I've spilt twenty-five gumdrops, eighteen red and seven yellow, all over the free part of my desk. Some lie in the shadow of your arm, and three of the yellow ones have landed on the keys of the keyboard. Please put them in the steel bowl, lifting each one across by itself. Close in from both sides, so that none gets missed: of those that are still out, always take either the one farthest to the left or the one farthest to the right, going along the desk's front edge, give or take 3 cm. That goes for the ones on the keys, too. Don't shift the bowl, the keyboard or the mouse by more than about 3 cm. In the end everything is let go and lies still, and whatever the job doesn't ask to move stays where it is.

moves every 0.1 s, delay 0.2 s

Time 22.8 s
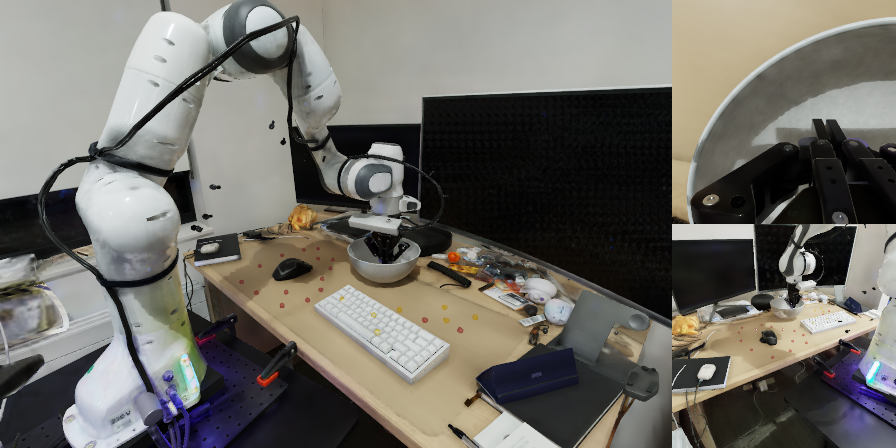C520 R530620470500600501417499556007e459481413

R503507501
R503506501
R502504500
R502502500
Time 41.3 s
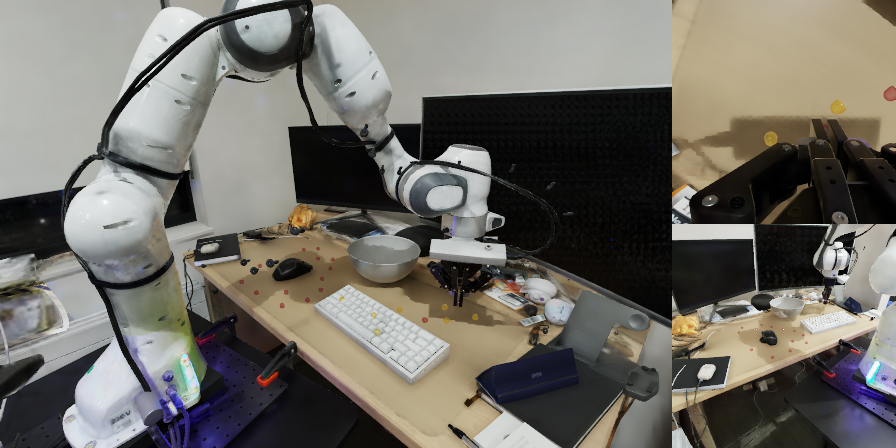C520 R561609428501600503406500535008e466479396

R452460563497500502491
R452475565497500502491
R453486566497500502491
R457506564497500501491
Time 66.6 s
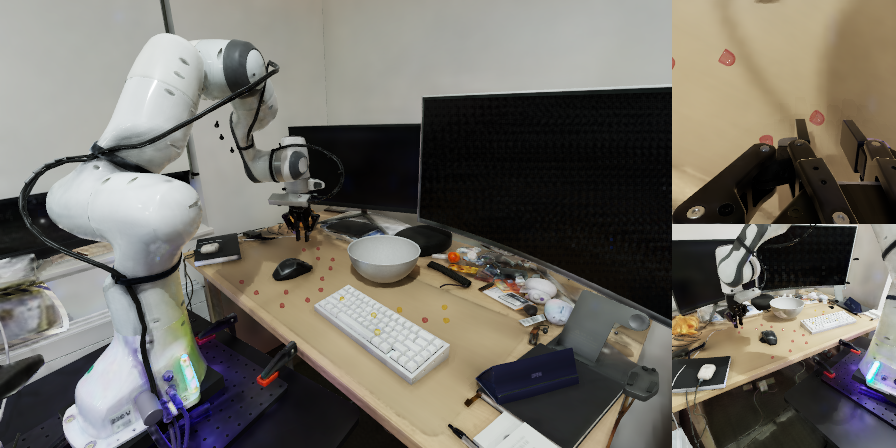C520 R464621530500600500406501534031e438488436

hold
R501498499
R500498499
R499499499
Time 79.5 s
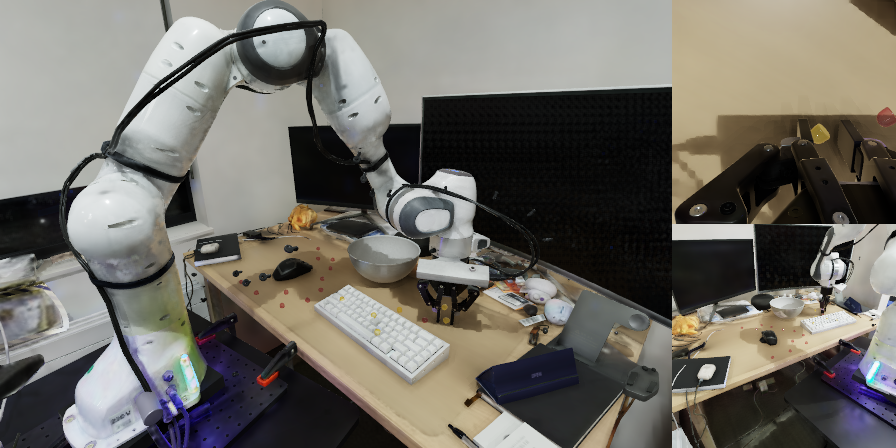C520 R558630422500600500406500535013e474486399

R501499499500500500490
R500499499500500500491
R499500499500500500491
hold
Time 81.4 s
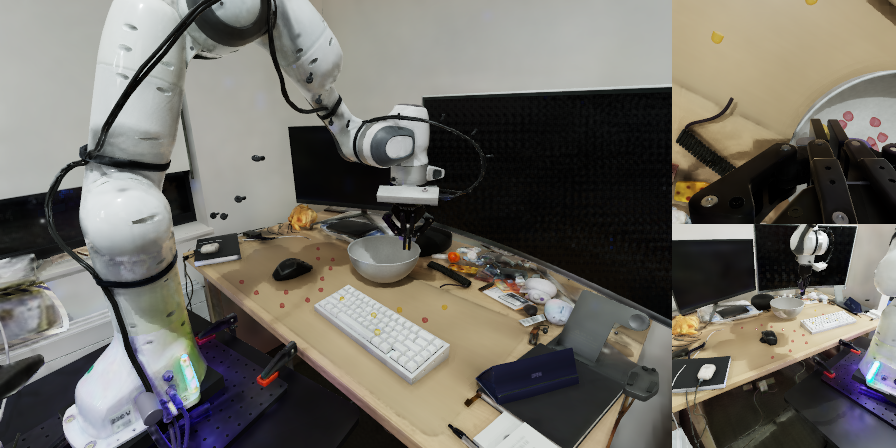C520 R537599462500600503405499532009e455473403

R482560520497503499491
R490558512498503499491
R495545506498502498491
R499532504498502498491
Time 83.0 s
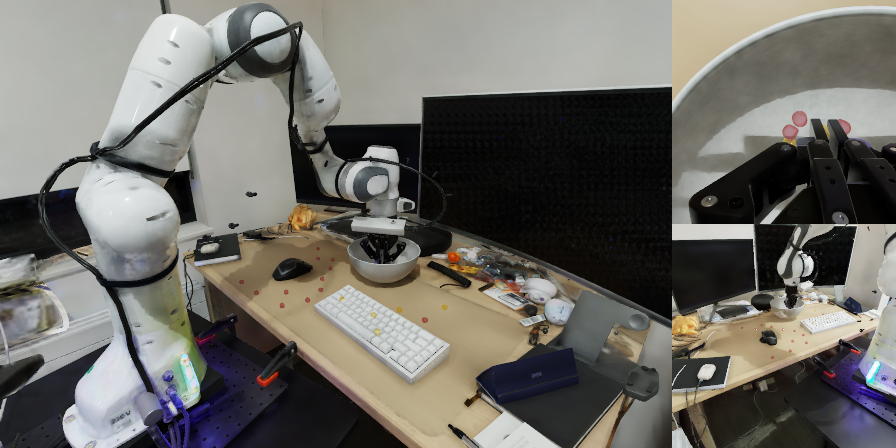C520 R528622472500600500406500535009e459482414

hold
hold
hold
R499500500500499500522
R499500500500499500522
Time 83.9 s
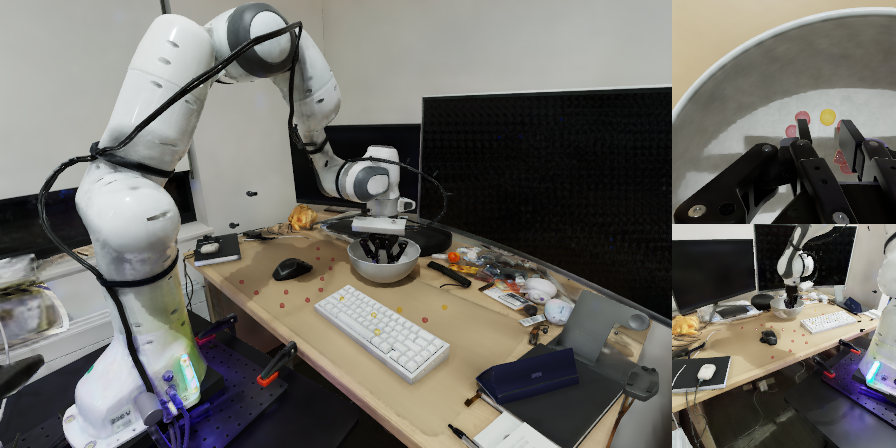C520 R528622473500600500406500534031e458481414

R467434532
R457427541
R445438552
R438453559
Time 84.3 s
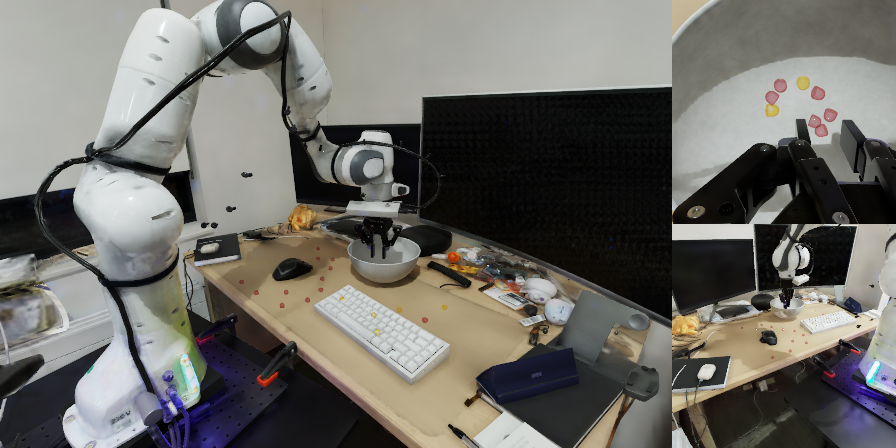C520 R523608482501600500406501534031e453477413

R436480563
R437501565
R441523564
R446537564
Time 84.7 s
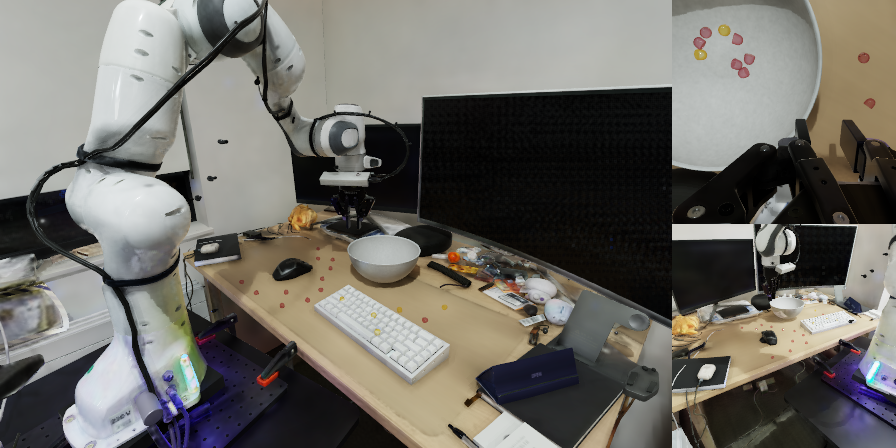C520 R503597502501600501406501534031e445475416

R453548561
R459552560
R468549553
R475544547
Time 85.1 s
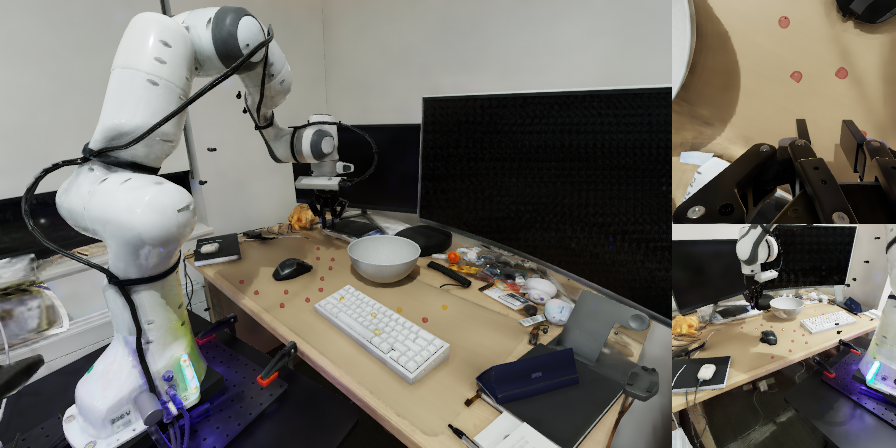C520 R484609521500600498406501534031e443482427

R484534536
R489524529
R496513519
R499506513
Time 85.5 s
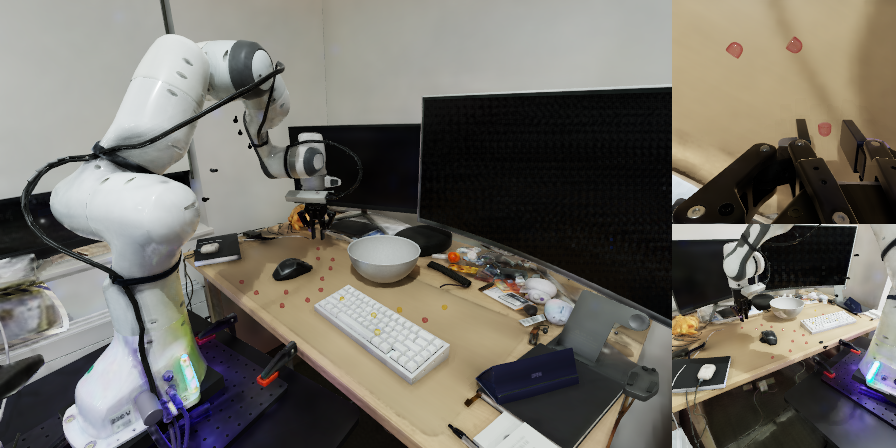C520 R478619529500600498406501534031e443490435

R501501508
R500500506
R500500504
R499501503
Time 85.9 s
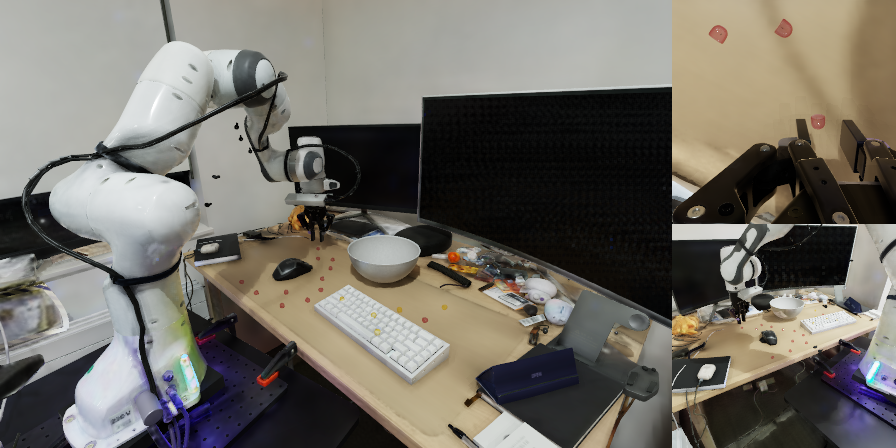C520 R477620532501600498406501534031e443493437

R499501503
R499501502
hold
hold
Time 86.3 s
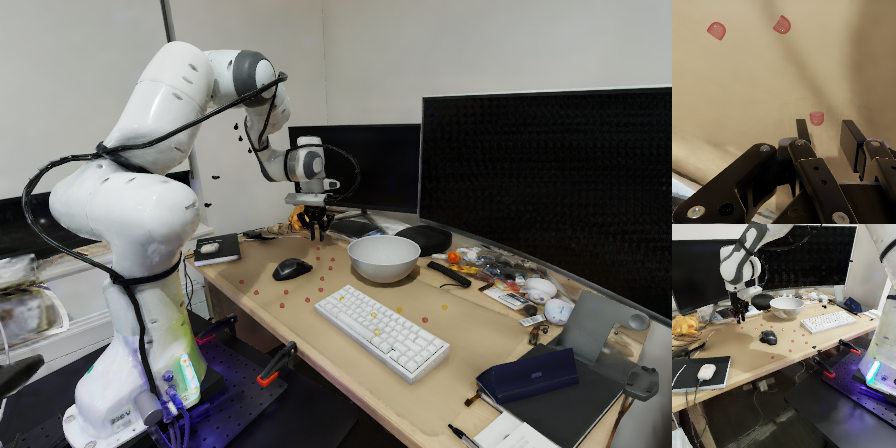C520 R477620532501600499406501535031e443493437

hold
hold
hold
hold
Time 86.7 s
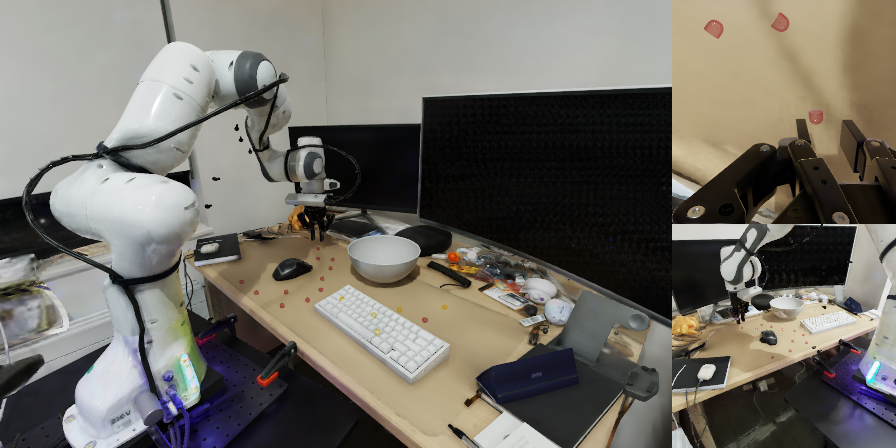C520 R477620532500600500406500535031e443493437

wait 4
R501505501
R501509502
R501516502
R502522503
R502522503
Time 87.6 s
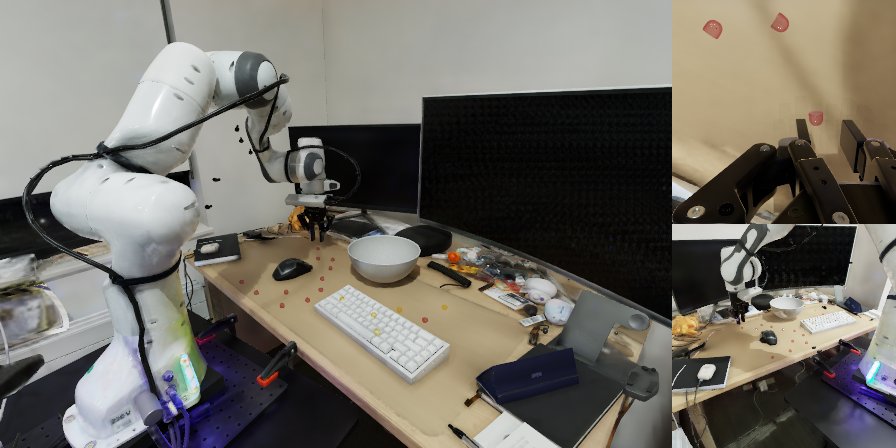C520 R477622532500600500406500535031e444494438

R502521503
R502515502
R502509501
R503504501
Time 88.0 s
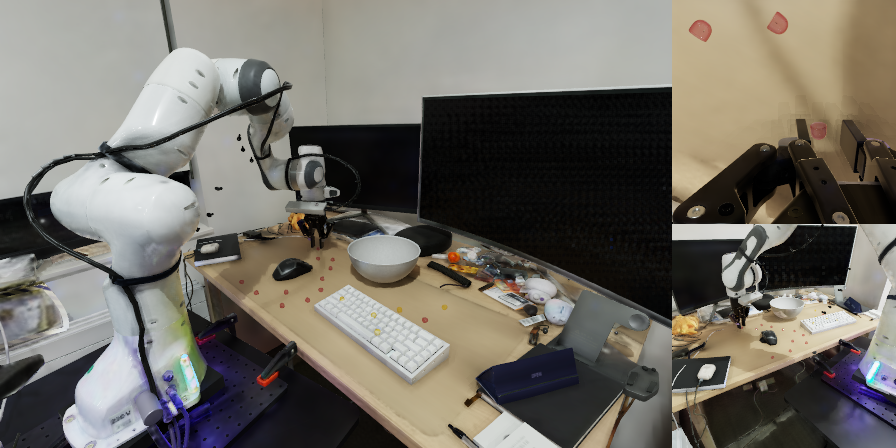C520 R477628532500600500406500535031e444496439

R503501501
R503500501
R503500501
R503500501
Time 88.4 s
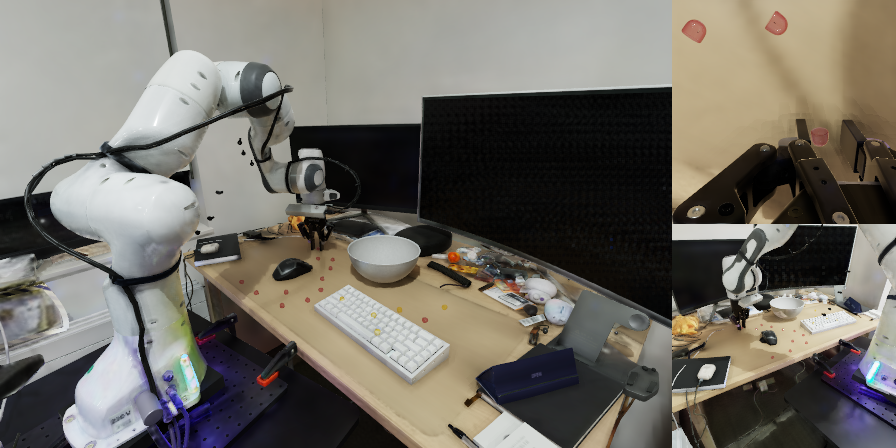C520 R477629532500600500406500535031e445497440

R503500501
R503500501
R503500500
R502500500500500500469
R501501500500500500469
R500501500500500500473
R500500500500500500483
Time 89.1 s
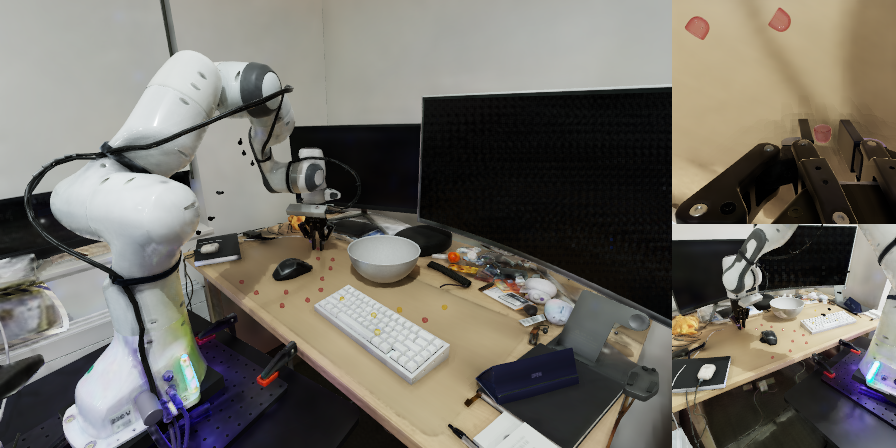C520 R477629532500600500406500535017e445498440

R500500500500500500492
R500500500500500500492
R500500500500500500492
hold
R500491499
R502483498
R510465489
R518449479
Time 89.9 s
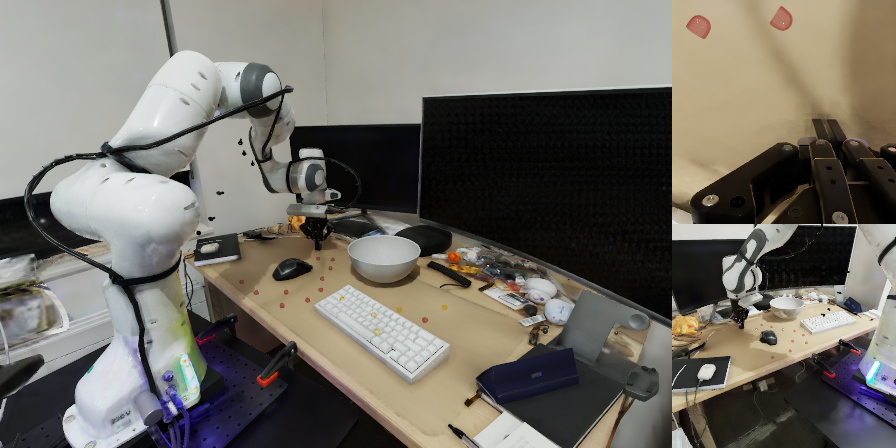C520 R478629533500600500406500535007e445497439

R532436461
R541429445498498502492
R548434432498498503492
R550441425498498503492
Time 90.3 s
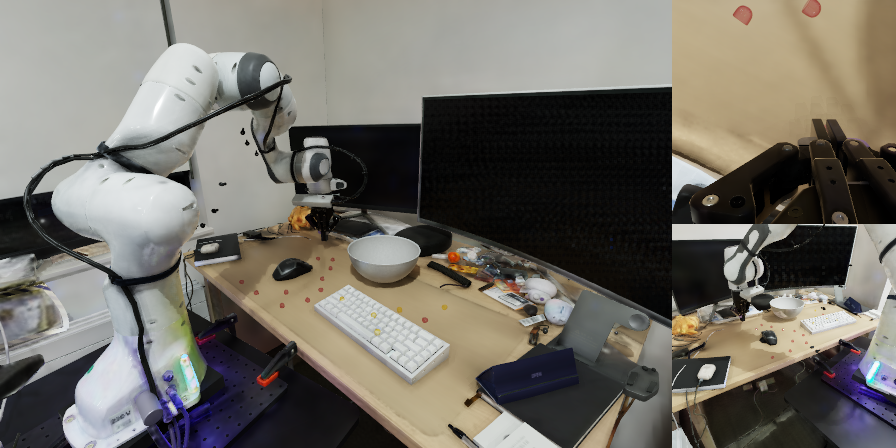C520 R491613528503600502407502536007e447490432

R550455421498498504492
R550466421499498504492
R549486423499498504492
R548502426499498504492
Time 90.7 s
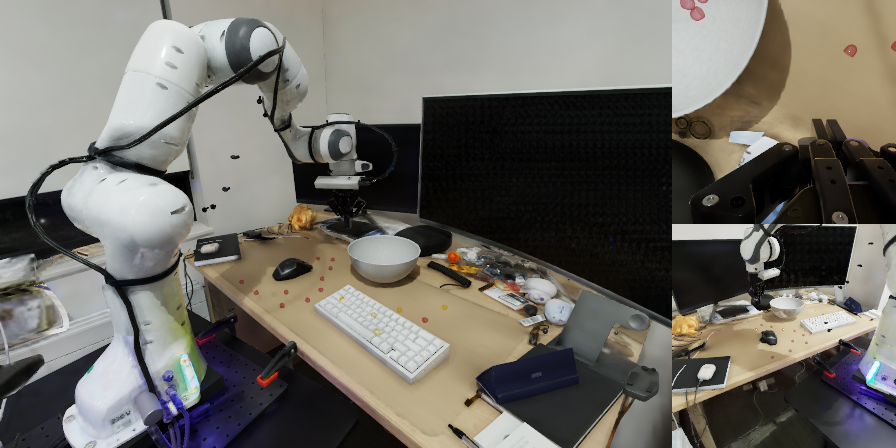C520 R510601511503600501407503536007e450482423

R538526437500498504493
R529544450501498503493
R516553470501498502493
R506557484501498502493
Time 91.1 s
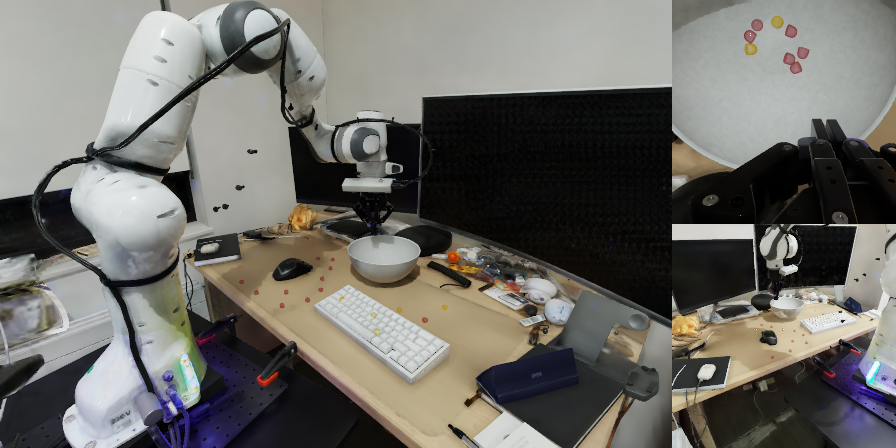C520 R527605490502600499407502536007e455481417

R498547496502498502493
R496536501502498502493
R496518502502498502493
R498506502502498501493
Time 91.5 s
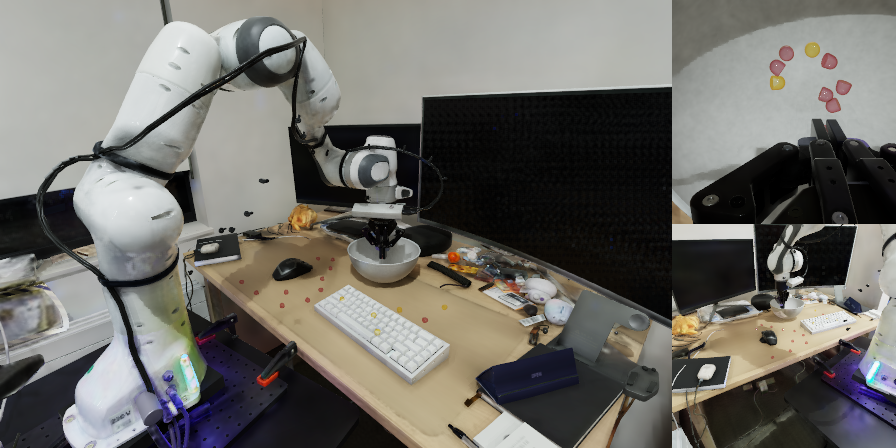C520 R529621486501600498407502536007e460486419

R499498503502499501493
R499496503502499501493
R498496502
R497497502
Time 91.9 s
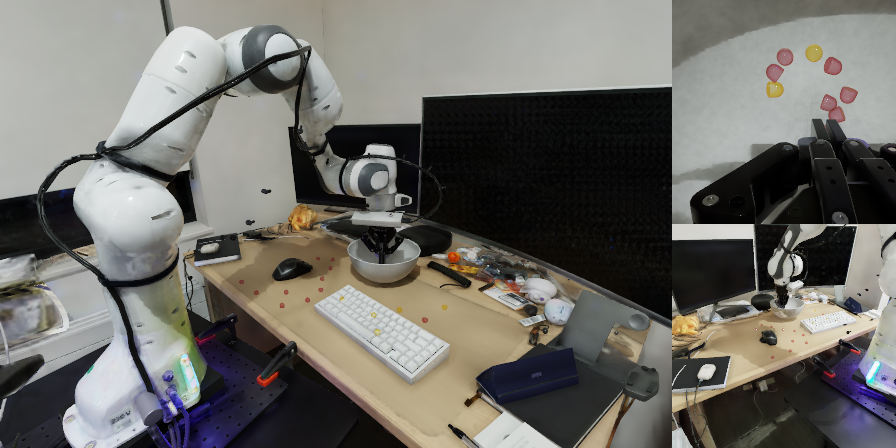C520 R529623486501600498407502536007e461487420

R497497501
R498497501
R498497500
R498497500
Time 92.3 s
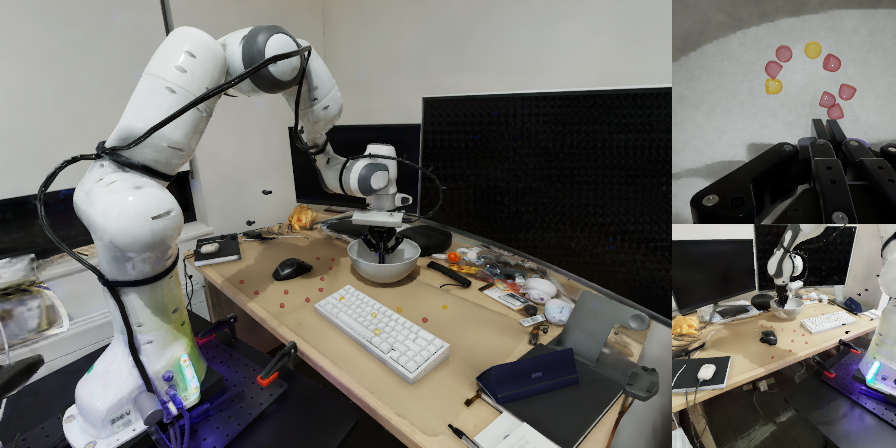C520 R529623487500600499406500535007e461487420

R498498499
R498498499
R498499499
R498500498
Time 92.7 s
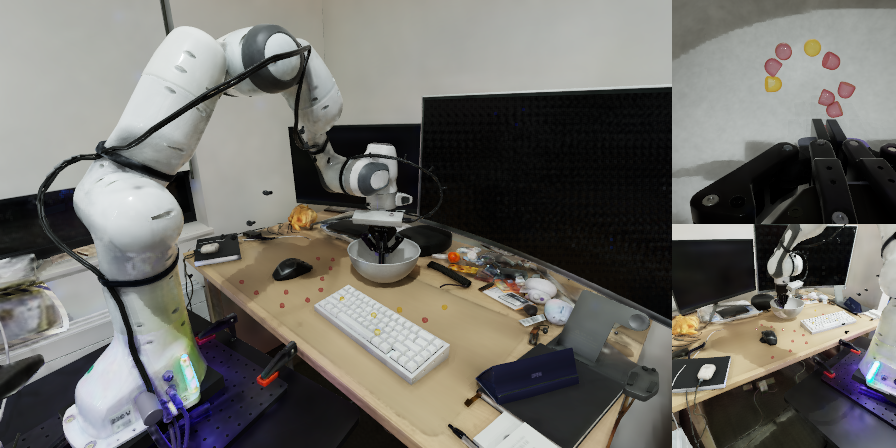C520 R529622487500600500406500535007e461487420

R498500498
R498500498
R498500498500500501524
R498500498500500501524
R500492495500500500522
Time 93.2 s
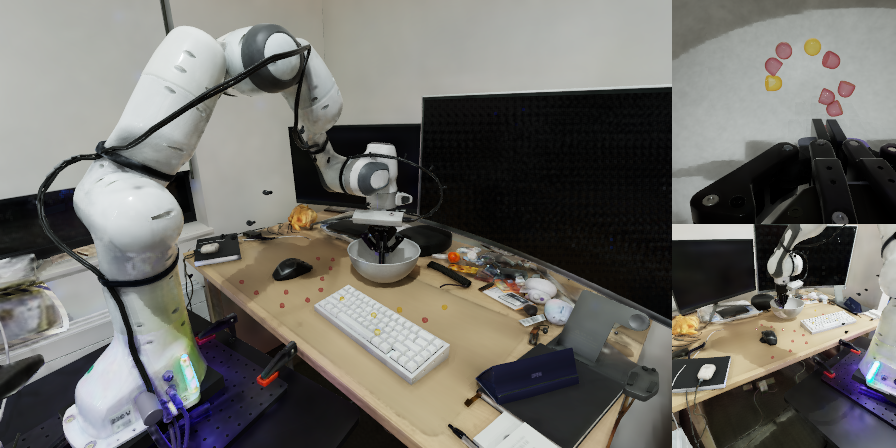C520 R529622487500600500406500535008e461487420

R503484491500500500513
R510467481
R516453471
R524441455
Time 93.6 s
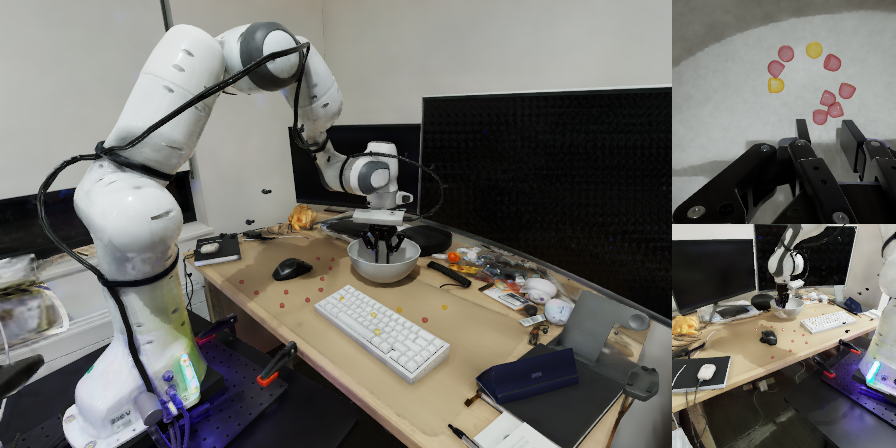C520 R530619485501600501406500535031e460485417

R530435443
R536445430
R540457422
R542486420
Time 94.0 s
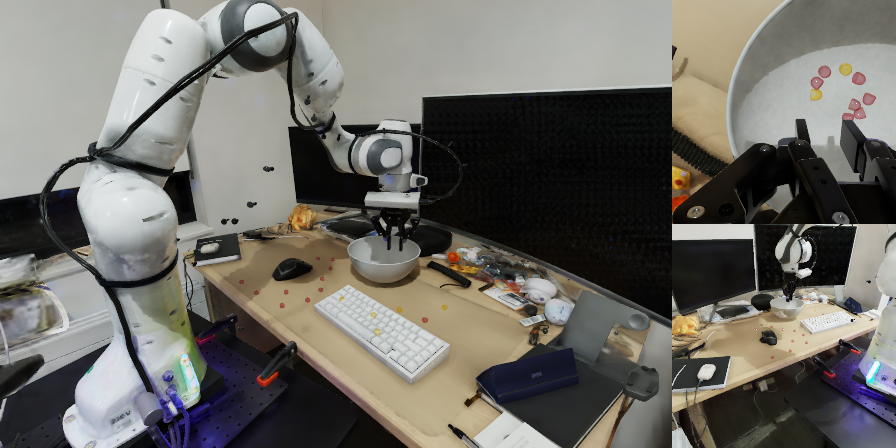C520 R540602472501600501406500535031e459478409

R543510421
R537537433
R534554445
R529562464
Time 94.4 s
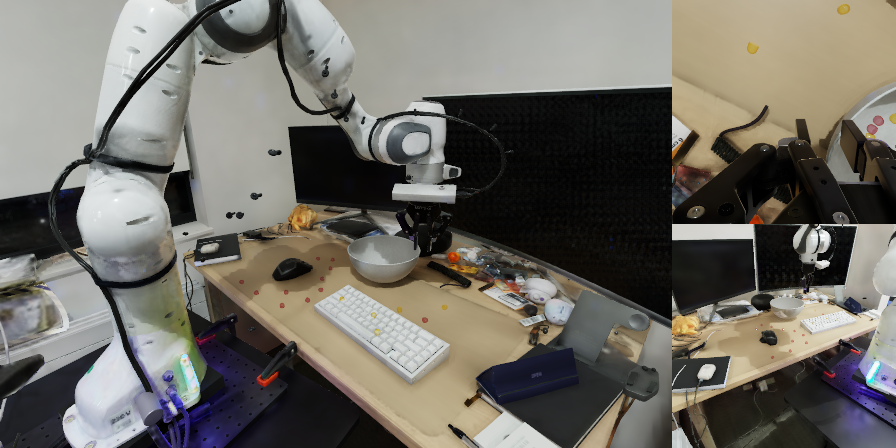C520 R553598446500600501406500535031e460475400

R525563477
R521552489
R519540496
R517524501
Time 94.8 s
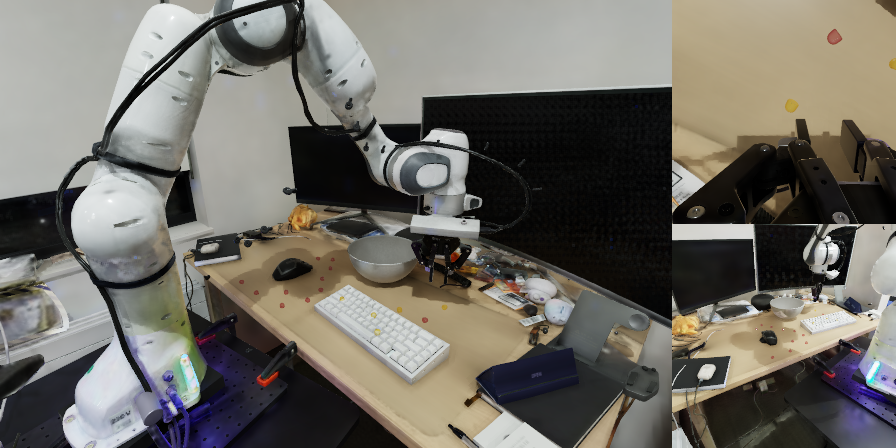C520 R557615435498600500406498535031e467480399

R517512503
R516506504
R515504504
R514504503
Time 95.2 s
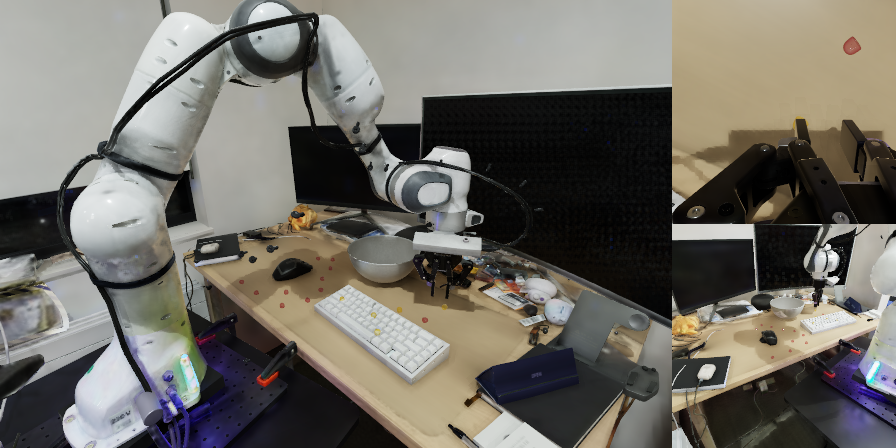C520 R558620434498600500406499535031e470484400

R512505503
R511506502
R508506501
R505504501
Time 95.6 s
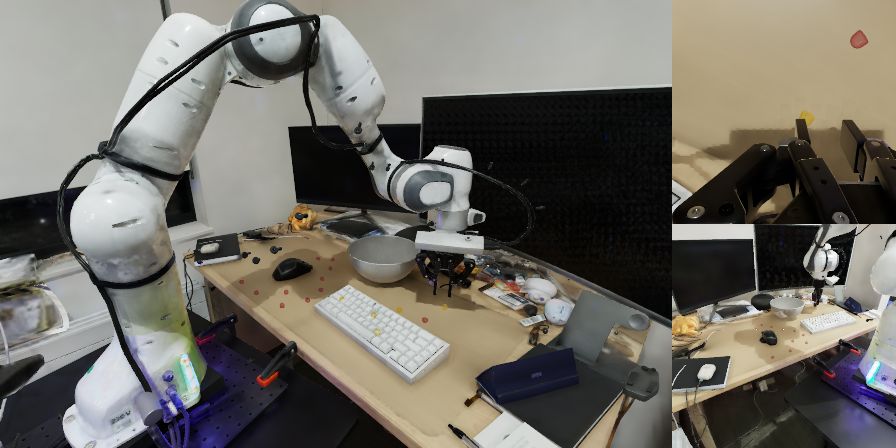C520 R560620435499600500406499535031e471484401

R502502501
hold
R499498501
R498498500
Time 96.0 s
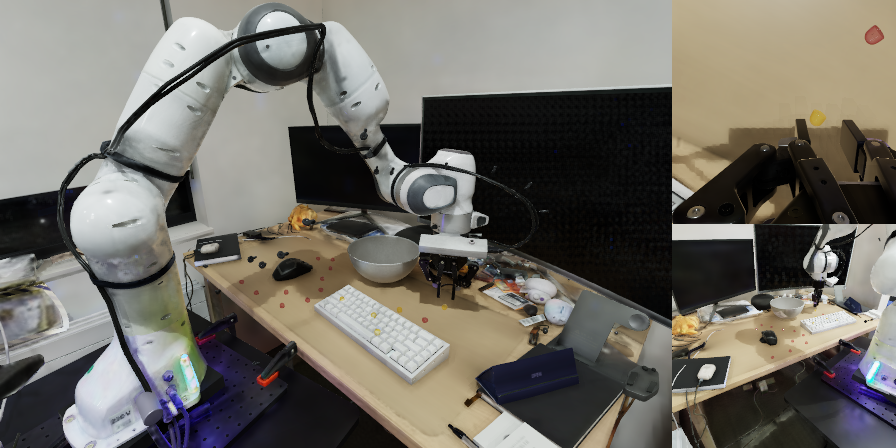C520 R562621435500600500406500535031e472486401

R498498500
R498498499
R498498499
R498498499
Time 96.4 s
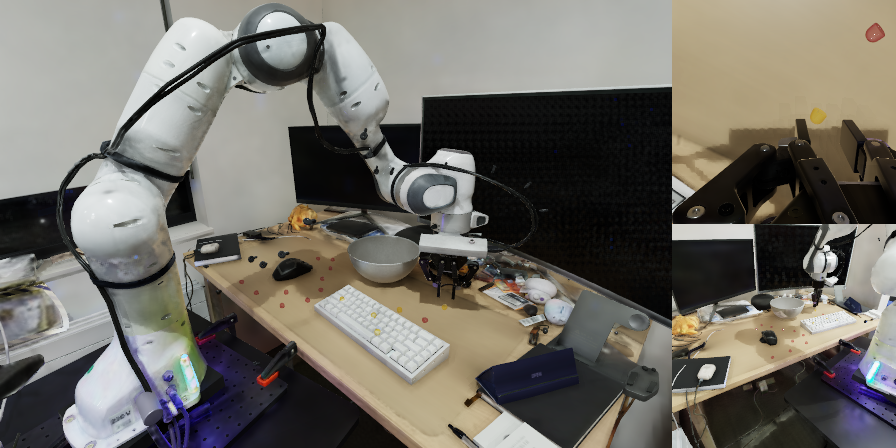C520 R562621435500600500406500535031e473486402

R498498499
R498498499
R499503500
R500507500
R501515501
R501522501
R501525501
R501526501
R500521501
R500516501
